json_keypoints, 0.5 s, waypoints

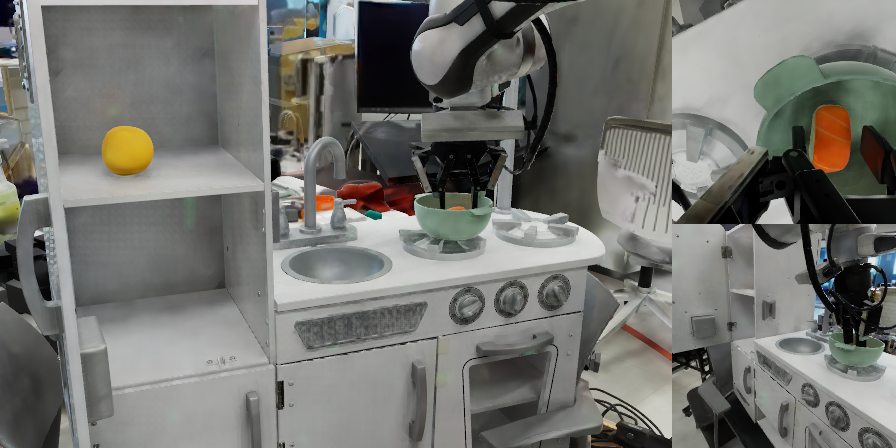R 717 -188 75, 11 -17 -98, 67 74 -5, 44. Camera -6 618 376, 75 -59 -30, -62 -79 0
{"arm": {"points": [703.8, -167.0, 192.6, 695.8, -211.6, 77.0, 738.7, -164.3, 73.5]}}

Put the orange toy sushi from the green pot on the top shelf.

{"arm": {"points": [713.6, -172.4, 174.5, 707.1, -219.1, 59.5, 750.9, -171.6, 56.0]}}
